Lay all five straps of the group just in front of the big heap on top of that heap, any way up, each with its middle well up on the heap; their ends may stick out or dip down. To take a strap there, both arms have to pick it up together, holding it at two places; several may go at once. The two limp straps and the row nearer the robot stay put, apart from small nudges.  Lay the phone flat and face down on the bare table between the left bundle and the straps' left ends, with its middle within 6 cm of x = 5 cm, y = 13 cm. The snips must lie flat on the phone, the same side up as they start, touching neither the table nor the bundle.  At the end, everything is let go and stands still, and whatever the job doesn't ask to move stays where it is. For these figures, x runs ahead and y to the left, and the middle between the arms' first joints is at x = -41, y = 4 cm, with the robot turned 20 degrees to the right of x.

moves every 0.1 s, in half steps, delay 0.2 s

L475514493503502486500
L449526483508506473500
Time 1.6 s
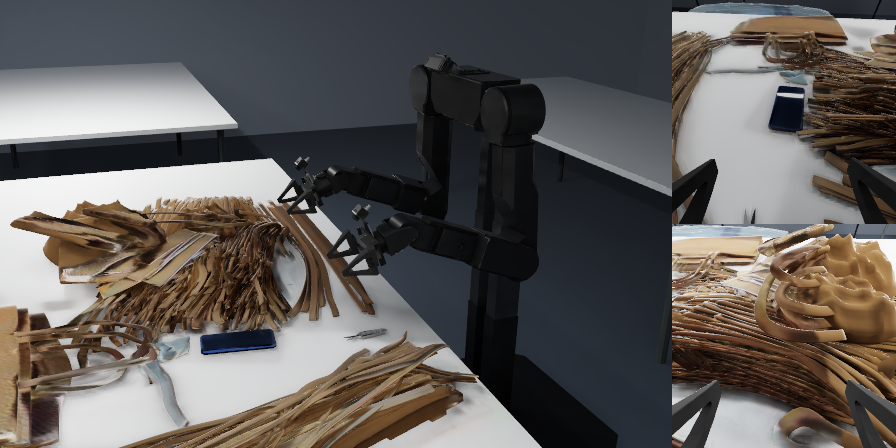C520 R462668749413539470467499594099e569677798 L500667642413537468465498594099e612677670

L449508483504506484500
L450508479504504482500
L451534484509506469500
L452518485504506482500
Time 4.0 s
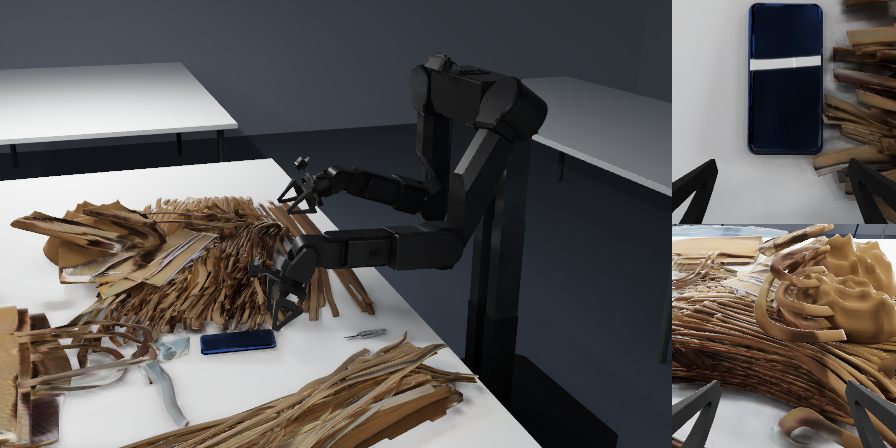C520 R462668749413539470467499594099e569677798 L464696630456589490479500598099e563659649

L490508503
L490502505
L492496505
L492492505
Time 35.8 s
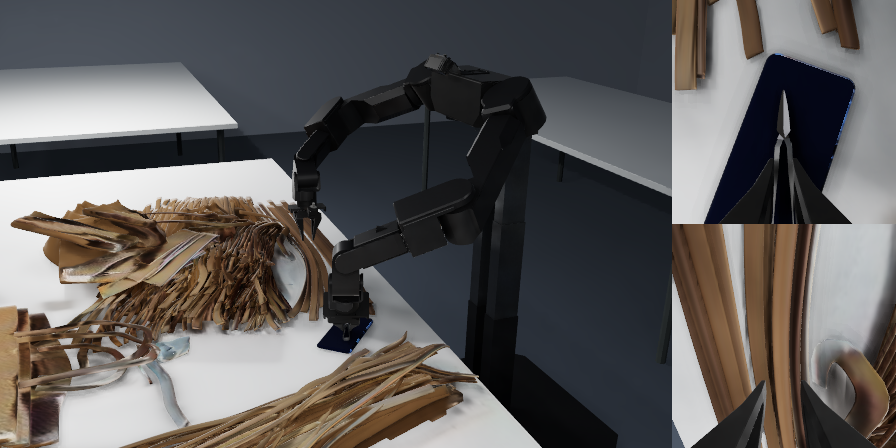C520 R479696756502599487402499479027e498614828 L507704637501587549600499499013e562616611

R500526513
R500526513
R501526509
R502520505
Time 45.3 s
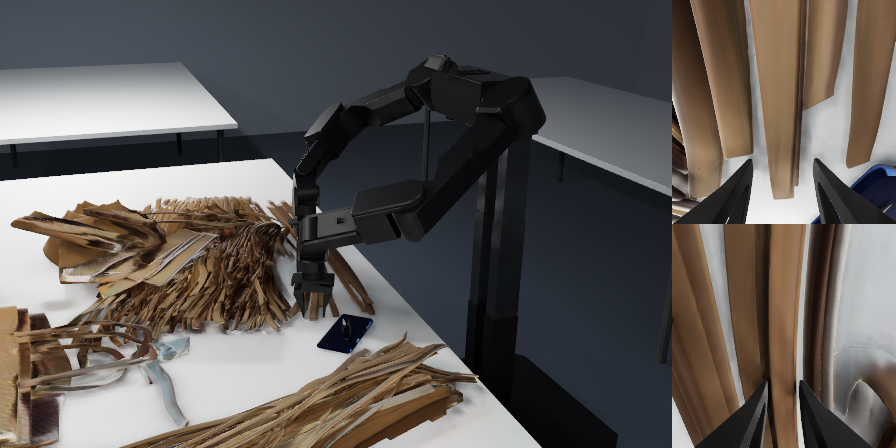C520 R479708758502599488402500479025e498619826 L487709660500599489600500497045e541624633

R503506503 L501508503
R501504503 L501508503
R501504503 L501508503
R501504503 L501508503
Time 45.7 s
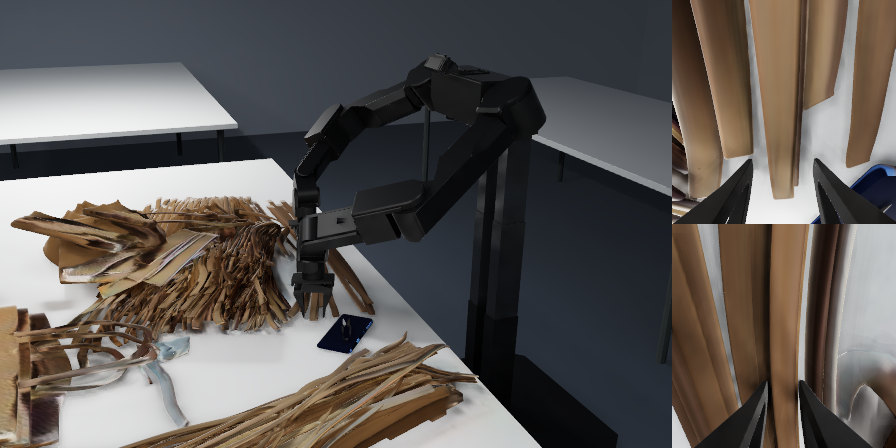C520 R480708758503599488402500479025e498619825 L487709660500599489600500497045e541624633

R501504503 L501508503
R501504503 L501508503
L502508501
L501508503
L501508503
L501508503
L501508503
L501508503500498500476
L501508503500498500476
L504508500501498498488
L504502501
L506502502
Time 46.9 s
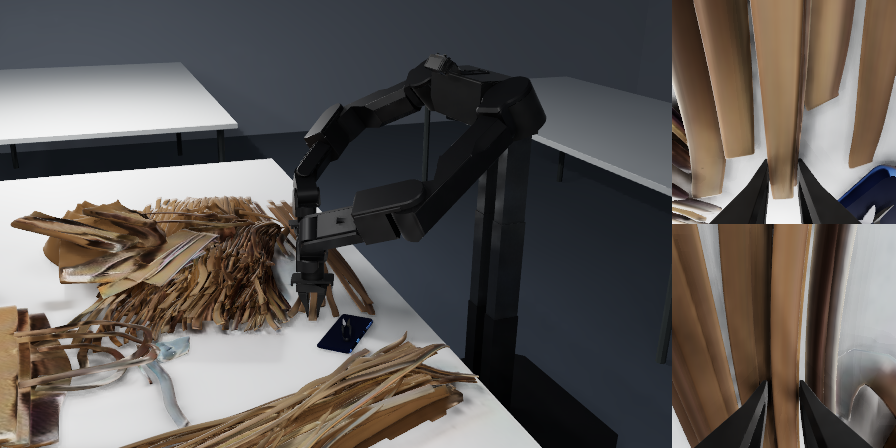C520 R480708758503599488402500479025e498619825 L486709660500599489600500498020e541624633

L504502501
R501502503502500501475 L504502501500500500480
R501502503502500501475 L504502501500500500480
R502502501500500500484 L505502504503500499485
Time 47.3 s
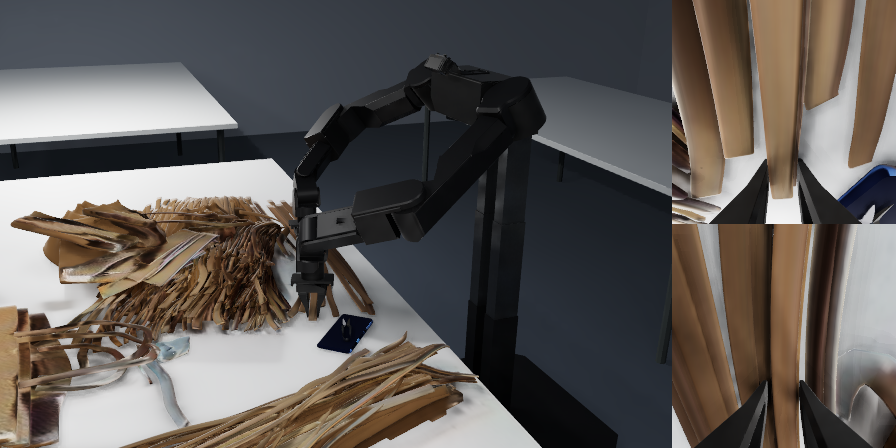C520 R480708758503599488402500479021e498619825 L486709660500599489600500498018e541624633

R502502501500500500485 L505502504503500499485
R501502503502500501485 L504502501500500500485
R501492503 L504492501
R502482501 L503482503
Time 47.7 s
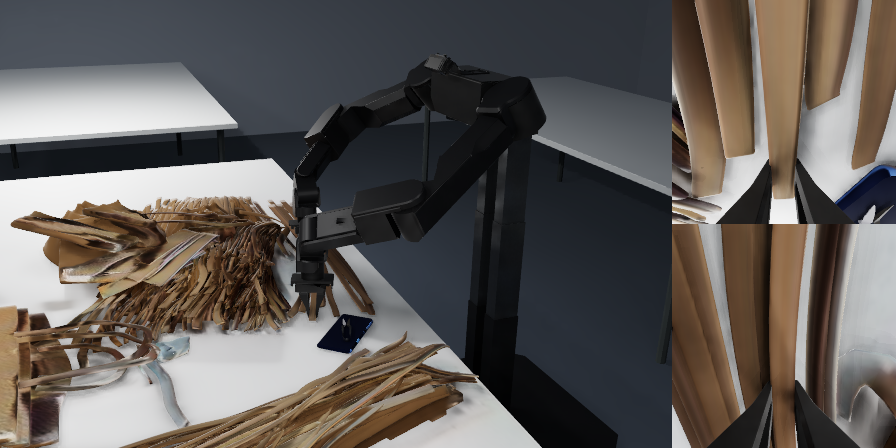C520 R480708758503599488402500478016e498619825 L486709660500599488600500498016e541624633

R502462501 L499462502
R498442499 L496440500
R492448497 L487450501
R482462496496500505490 L477464500504502508490
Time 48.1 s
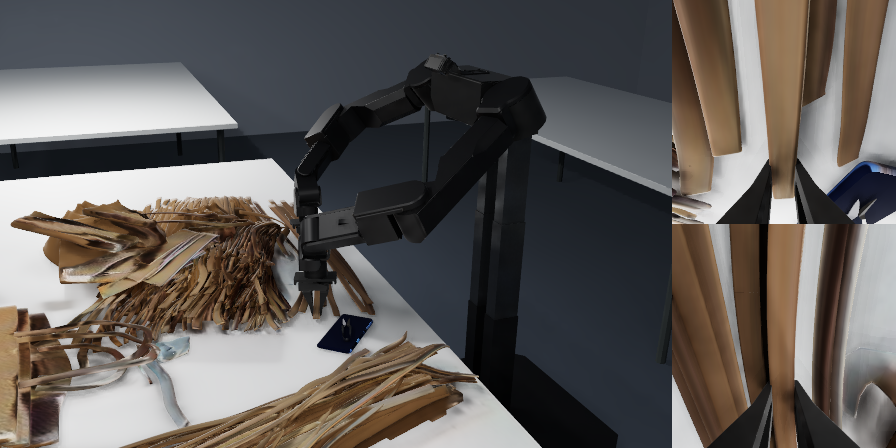C520 R482707758504599490402502479016e498619825 L489707660503599488600497499015e542624632

R487474495 L479474499
R487476495 L481476499
R487474495 L481476499
R487476495 L481476499
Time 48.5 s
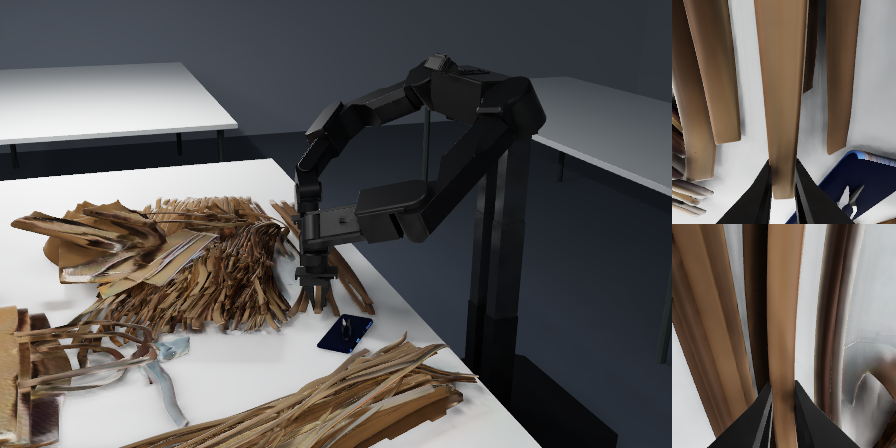C520 R482705758505599491402502479016e498617827 L490705661503599489600497499016e542623630

R491480497 L484480498
R497488497 L490488498
R501494498 L496496499
R501496498
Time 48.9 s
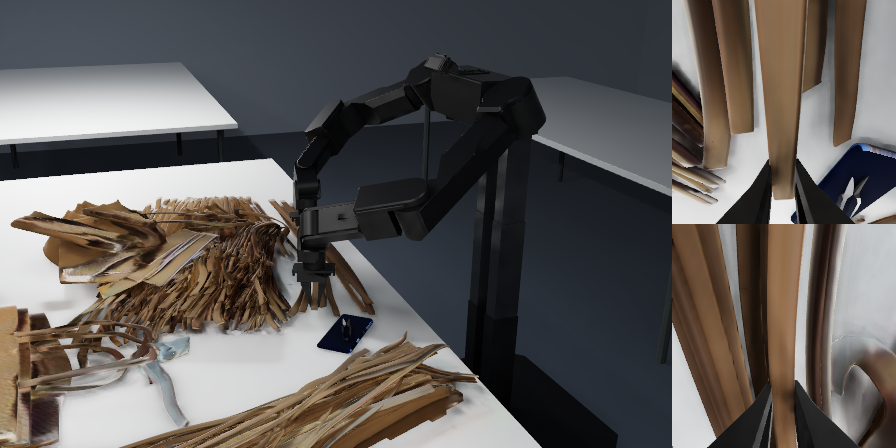C520 R480702758503599490402501479016e498616827 L487702661501599489600499499016e542622630

R501496496
R500498496
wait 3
R503462499499498502490 L503462499
R504426500499498504490 L504424500497500503490
R494406498495498509490 L492404499499502508490
R492412497495500507490 L492408499499502508490
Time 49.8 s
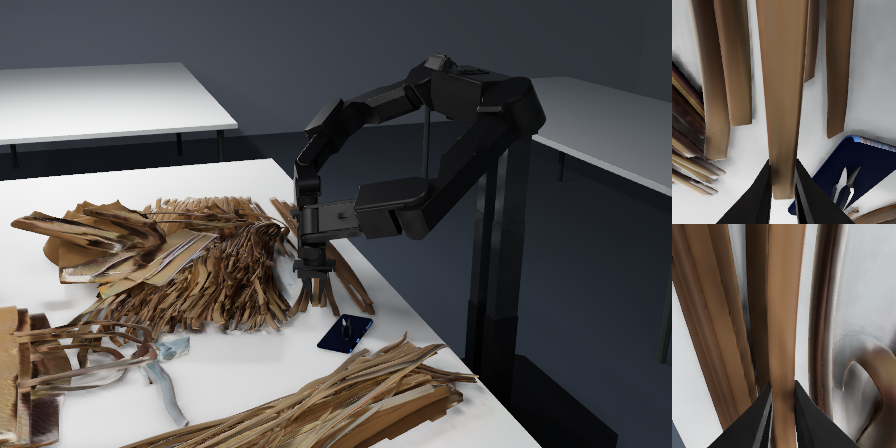C520 R481698758504599490402501479016e498614828 L488697660501599489600499499016e543620628

R472432490497498509490 L476428491497500508490
R447446481496498511490 L457440484496498511490
R432464481496498511490 L446456480495496509490
R425480477497500509490 L442472479495496507490e469464521
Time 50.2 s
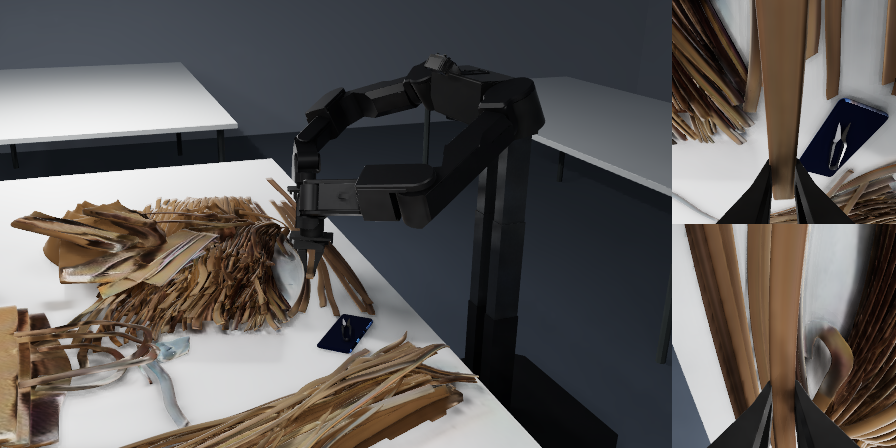C520 R477681757498599487403495478016e498607832 L484680659494599487600506498015e543611624

R427490477498500510490e480510467 L443482477495494507490e470470523
R426496475498500510490e481514465 L441482476493496506490
R426500475497502508490 L440488478493496506490
R433502479498502506490 L447492481496494505490
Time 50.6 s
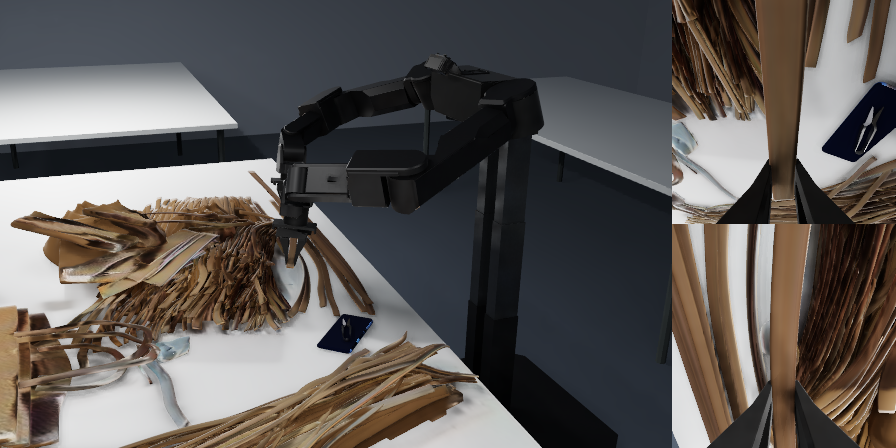C520 R464676753491598484404487476016e495605828 L472672655487598485599513500015e538604627

R429504480497502508490 L445492482496496505490
R423508478497502508490 L438494477494496504490
R434508482500502506490 L449496481495494502490
R442510485500502504490 L457500484495494502490
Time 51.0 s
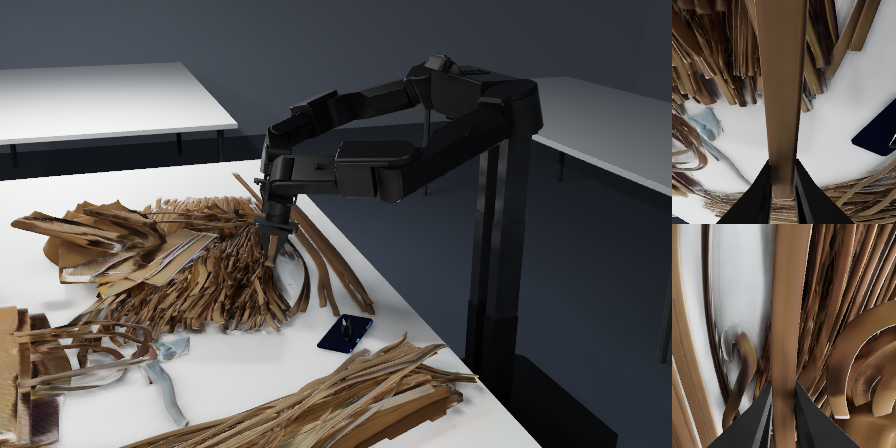C520 R451676748486597480405481475016e492606822 L460670651481597482598519500016e533600633

R448514485499502504490 L461506484
R454512485 L467504486496496500490
R461510490500504504490 L473502488495496502490
R471508491 L482504491
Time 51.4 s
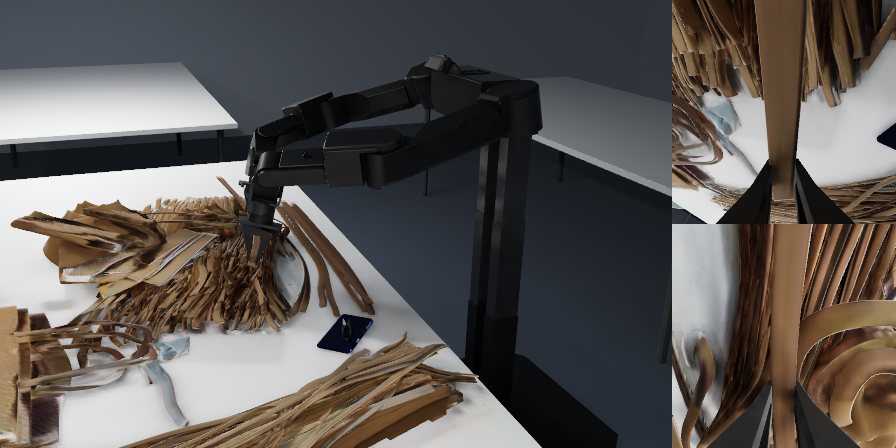C520 R440677745483596478406478475016e489606815 L451669648479596480598521501016e527596641

R485516494 L493512495
R489520496 L495518496
R492522497 L497522497
R494526498 L501524498
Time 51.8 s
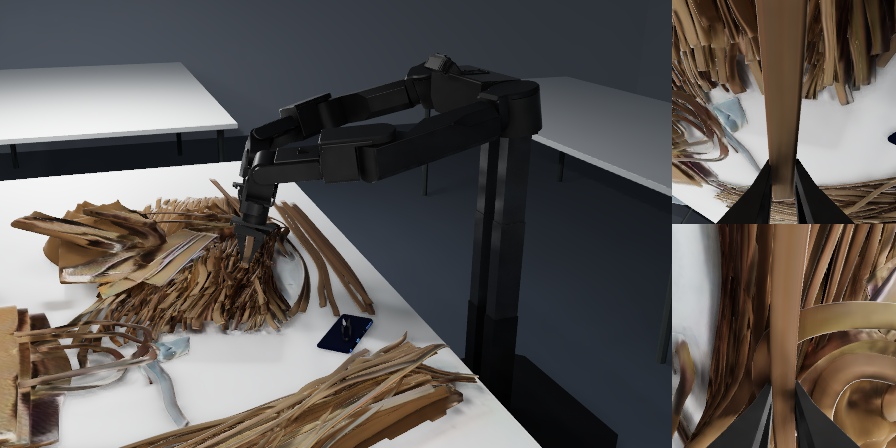C520 R436678744481596478406475475016e487606812 L448669647478595479597523501015e524594645

R496524499 L503524497
R499526497 L505526498
R499528497 L505528498
R503526499 L507526498
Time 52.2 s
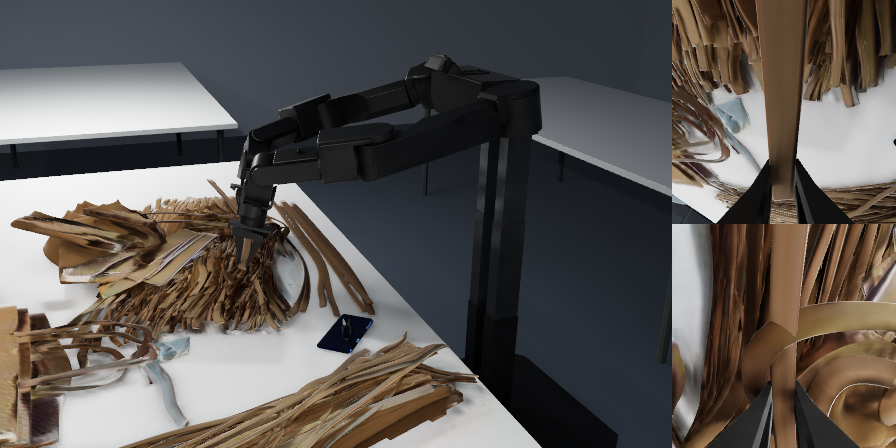C520 R435678744480595477406474476016e487607811 L446670647477595479597524502015e523594647

R506526500 L511524500
R506522502 L510524502
R506522502 L509524503
R506522502 L509522503
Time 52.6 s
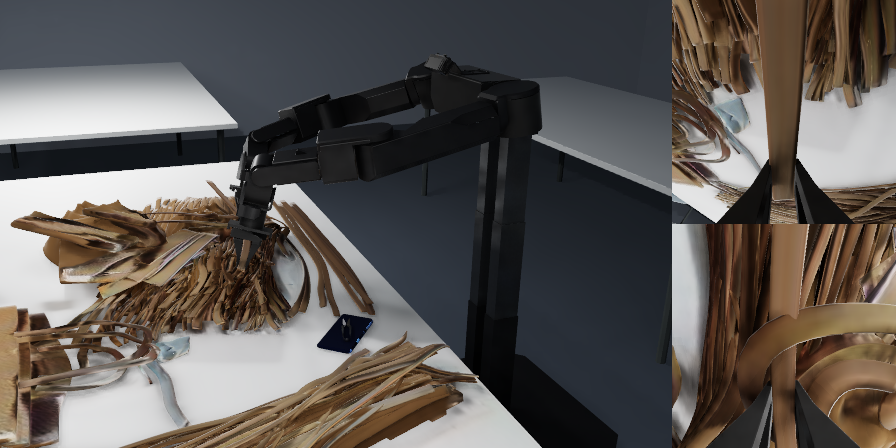C520 R434679743480595477407474476016e487607810 L446671646477595479597524502015e523594648

R506522502 L509522503
R504518501 L508518503
R499508502 L503508503
hold
hold
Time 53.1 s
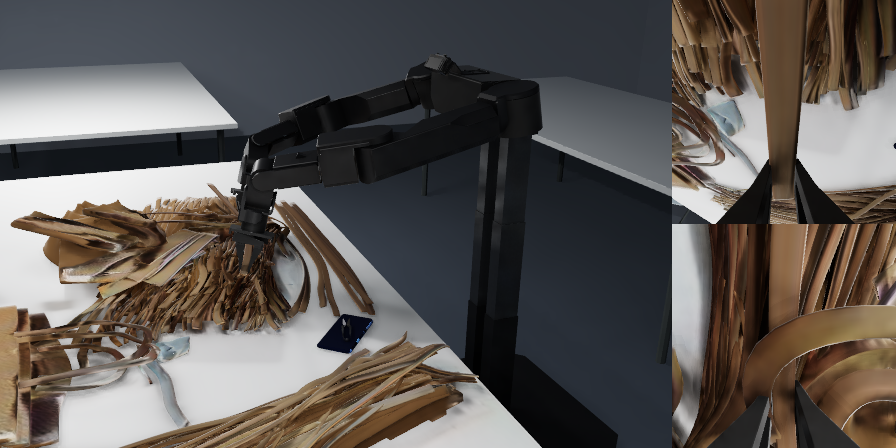C520 R435682743481596478406475476016e487608809 L447674646478595478597523502015e523595649

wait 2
R500500500500500500515 L499500502500500500521
R500500500500500500515 L499500502500500500521
R500500500498500499513 L500500500500500500518
L501500496
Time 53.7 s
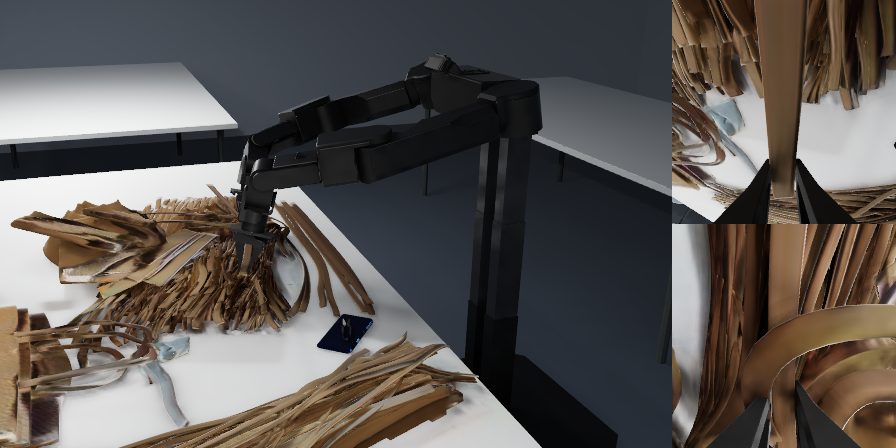C520 R435682743481596478406475476022e487608809 L447674647478595478597523501025e522595649

L500500494
L500500494
L502500494
L501500496
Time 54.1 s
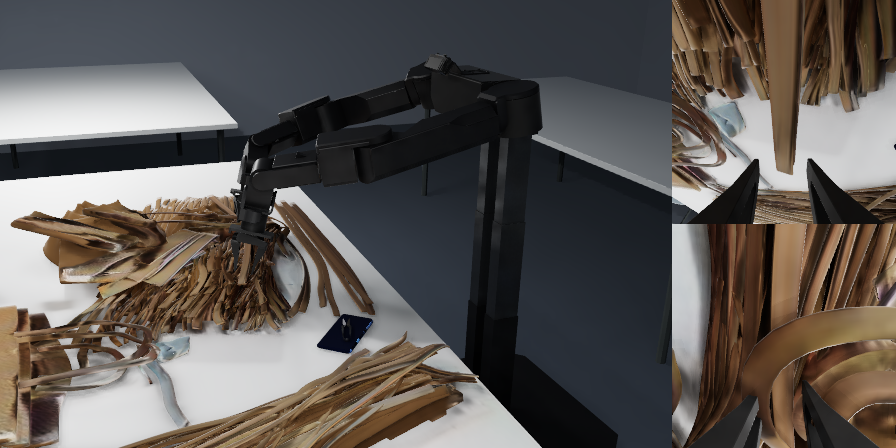C520 R435682743481595477406475476029e487608809 L447674647478595478597523501036e522595649

hold
R502478507 L503482503
R505456510 L506464507
R511442510 L516462527506502500500
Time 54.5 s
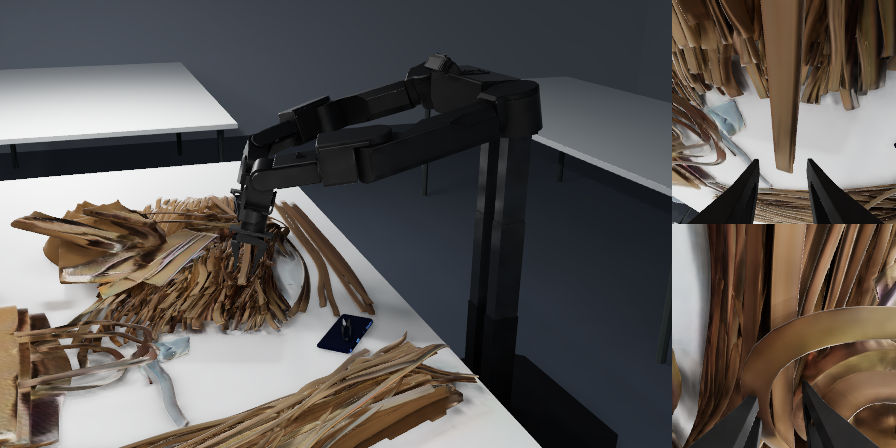C520 R435682743481596478406476476029e487608810 L447673647479595477597522502036e523595649

R508436512 L525466543508502501500
R515448510496498500500 L531482560513504499500
R525466507494496498500 L540504570515506495500
R528478510494498498500 L543512567513504494500
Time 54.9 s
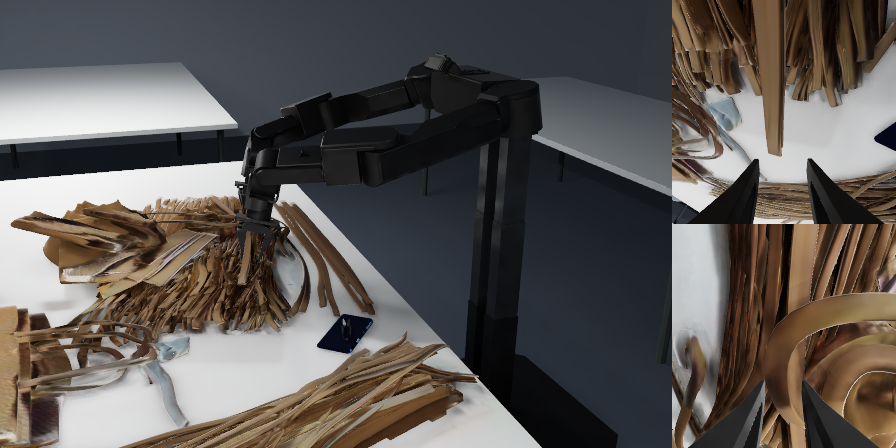C520 R439676746483596479405478476029e488606814 L452667651480596479598521504036e526597642

R532484516495498496506 L541508562512504496505
R540492519496498494506 L541502558510504497505
R544500519496498494500 L540500559510504497500
R545502517496498494500 L541502562512504496500
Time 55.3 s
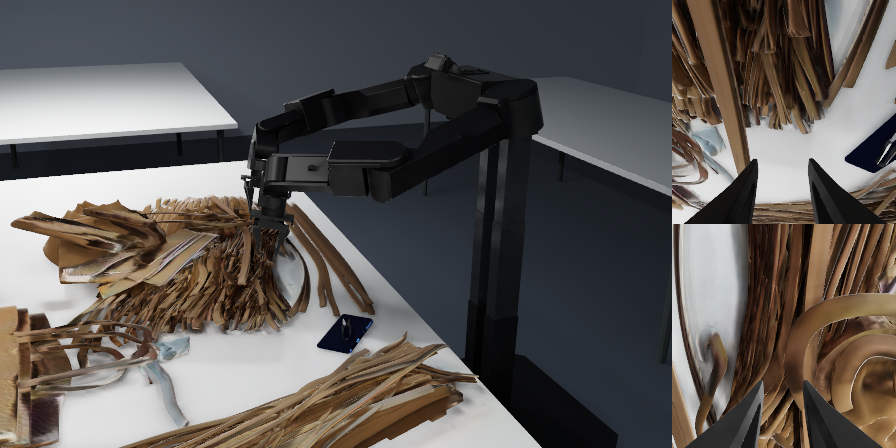C520 R444673748486596476405480476033e490604819 L460670664485598487599515504039e530604638

R545498517496498492500 L543502563512504496500
R543496516496498494500 L542502558510504497500
R544498519496498494505e524508534 L542508560510504495500e504498495
R548500520496498492505 L544514561511504493500e499492497
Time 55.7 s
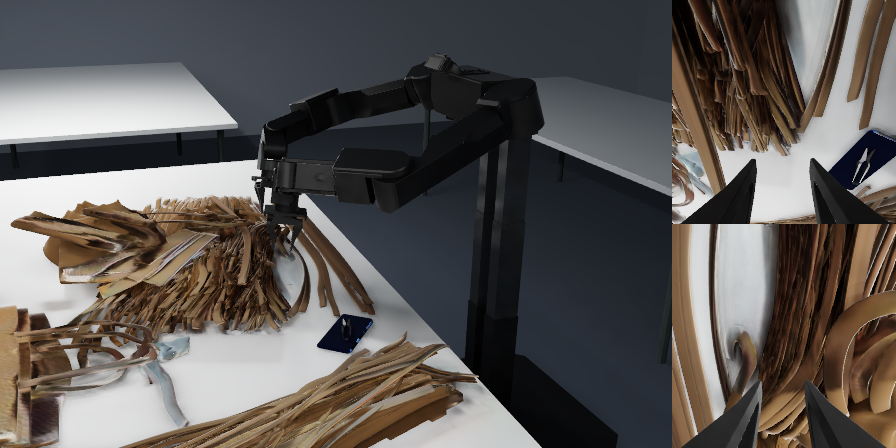C520 R453674751491596474404485476034e493605825 L468671676489599494599512504040e532608636

R543500516496500492500 L539512544504506495500
R541500515496498494500 L528516545508504496505
R543506516496498494500 L527534548510502495505
R539508515496498492500 L528542546511502493500e494514515
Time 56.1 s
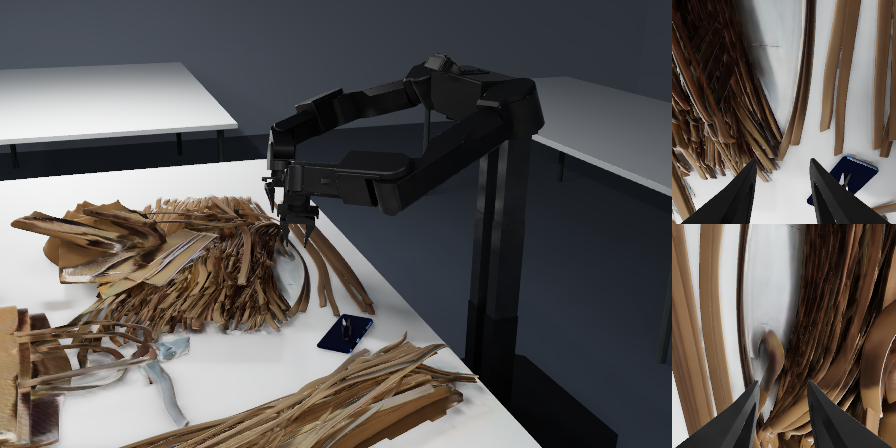C520 R461675754496596473404490476038e497606830 L475674687492600501600508504041e532610637

R533516508496498492500 L522546551510504495500e489514524
R528524504496500494500 L511548540503506497500
R530532507498498493500 L506550541508502496500
R528544506499498491500 L511568534507500492500
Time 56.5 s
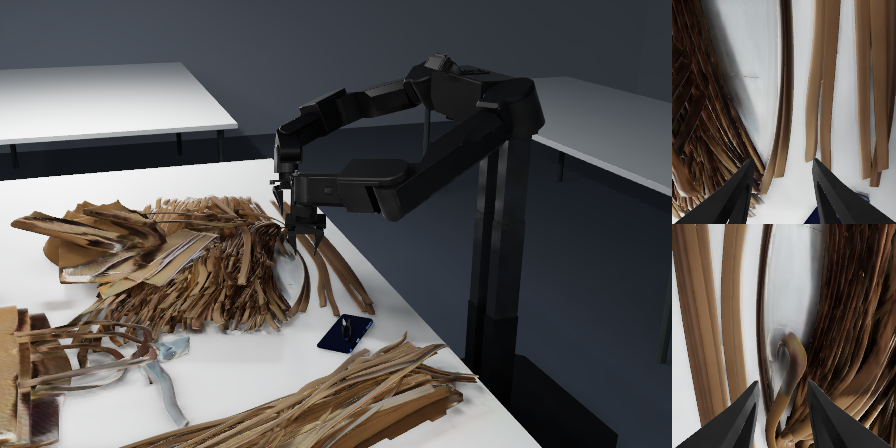C520 R467678756501595470403494475038e499607833 L480683696496600509600503504044e532614639

R523554502496500492500 L509570522505500493500
R516546502498500493500 L502546511
R512542496500500494500 L500534504
R506536489 L496532499
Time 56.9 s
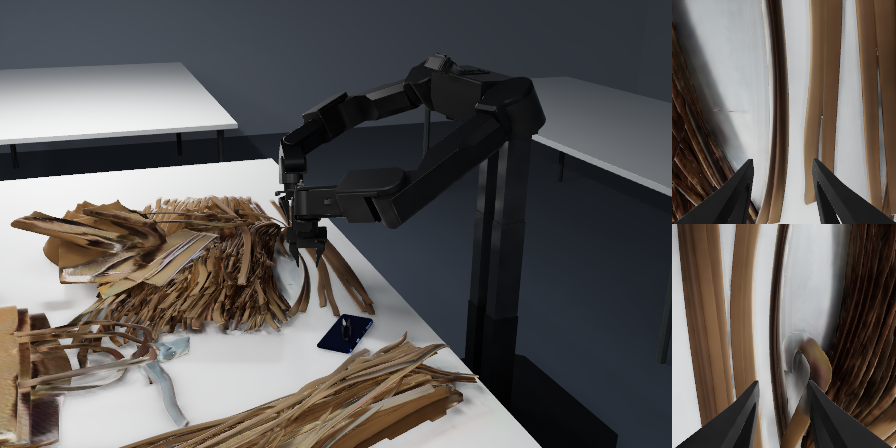C520 R471686757506595468403498475038e501611833 L482694702500599514600500503044e531620644

R513542494500500496500 L500534500
R512530496 L505526504
R505524498 L503512503
R504522495
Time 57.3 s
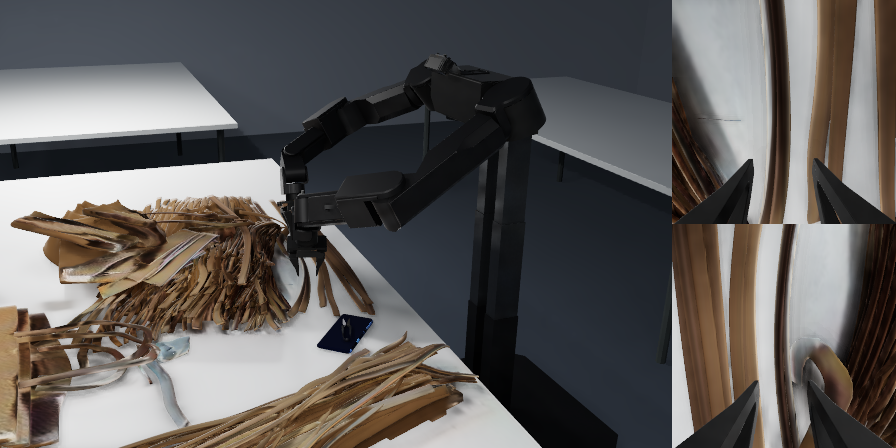C520 R473693757508594468403499475038e501615832 L482700702500599514600500504044e531623647

R506522496
R506520496
R504518495e505520493
R506520496e505520493
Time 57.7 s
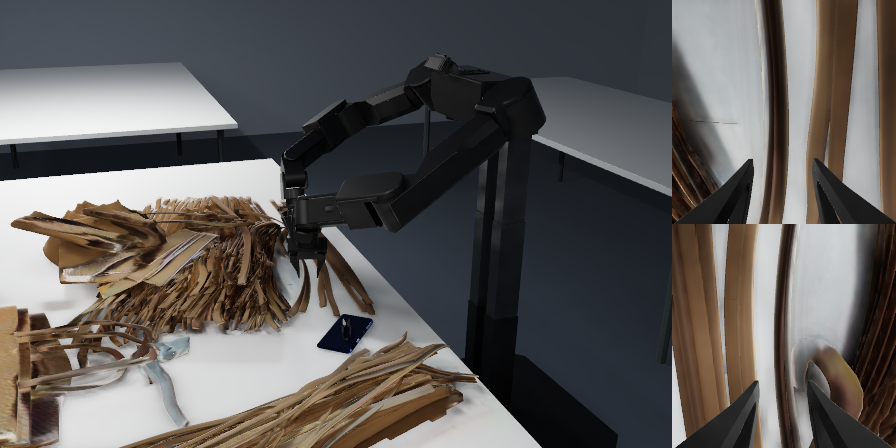C520 R473697757508594468403499475038e501617831 L482701702500599514600500504044e531623647

R505516493
R498504493
R498500495
R498500493
